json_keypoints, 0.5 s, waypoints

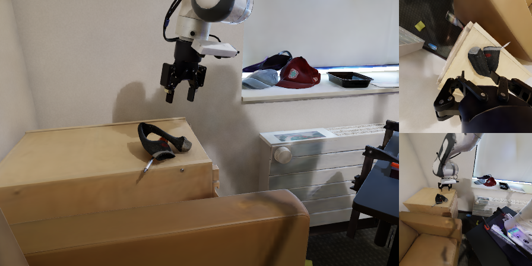R 654 294 129, 16 13 -98, 7 99 14, 79. Camera 83 883 341, 61 -71 -35, -76 -64 -1
{"arm": {"points": [635.2, 278.7, 246.7, 650.6, 245.3, 122.3, 657.5, 342.8, 136.1]}}

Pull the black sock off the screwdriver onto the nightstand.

{"arm": {"points": [650.7, 319.8, 235.5, 671.6, 274.4, 113.4, 666.4, 383.6, 121.1]}}
